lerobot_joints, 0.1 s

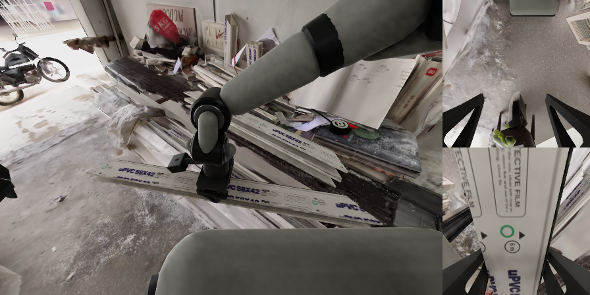R joints -105 8 -97 -107 110 54 11, 291 73 79, 0 0 -100, 98 -20 1, 59. L joints -124 119 -109 -102 -5 -23 -89, 183 480 172, 0 0 -100, -100 1 0, 87. Torso joints 640. Base. Camera 63 61 468, 70 0 -72, -1 -100 -1
{"right_j1.pos": -105.5, "right_j2.pos": 7.6, "right_j3.pos": -97.4, "right_j4.pos": -106.7, "right_j5.pos": 109.8, "right_j6.pos": 54.3, "right_j7.pos": 10.6, "right_grip.pos": 65, "left_j1.pos": -123.9, "left_j2.pos": 119.0, "left_j3.pos": -109.5, "left_j4.pos": -102.2, "left_j5.pos": -4.6, "left_j6.pos": -22.8, "left_j7.pos": -89.0, "left_grip.pos": 97, "t1.pos": 640.0, "forward.pos": 0.0, "left.pos": 0.0, "turn_left.pos": 0.0}

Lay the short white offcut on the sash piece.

{"right_j1.pos": -105.5, "right_j2.pos": 7.6, "right_j3.pos": -97.4, "right_j4.pos": -106.7, "right_j5.pos": 109.7, "right_j6.pos": 54.4, "right_j7.pos": 10.6, "right_grip.pos": 20, "left_j1.pos": -123.9, "left_j2.pos": 119.0, "left_j3.pos": -109.5, "left_j4.pos": -102.2, "left_j5.pos": -4.6, "left_j6.pos": -22.8, "left_j7.pos": -89.0, "left_grip.pos": 97, "t1.pos": 640.0, "forward.pos": 6.7, "left.pos": 7.7, "turn_left.pos": 0.4}
